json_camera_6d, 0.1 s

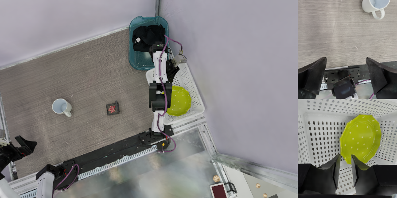R 130 -118 1040, 62 36 70, 31 71 -64, 23. L -599 227 860, -5 -43 90, 93 -35 -11, 87. Camera 1107, 0 -20 -98
{"right": {"position": [0.130, -0.118, 1.040], "rotation": [0.726, -0.605, -0.326, 0.305, 0.709, -0.636], "gripper": 0.023}, "left": {"position": [-0.599, 0.227, 0.860], "rotation": [-0.367, -0.832, -0.415, 0.929, -0.354, -0.111], "gripper": 0.087}}

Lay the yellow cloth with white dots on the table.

{"right": {"position": [0.128, -0.103, 1.083], "rotation": [0.727, -0.611, -0.313, 0.311, 0.699, -0.644], "gripper": 0.023}, "left": {"position": [-0.599, 0.227, 0.860], "rotation": [-0.368, -0.832, -0.415, 0.928, -0.354, -0.112], "gripper": 0.087}}
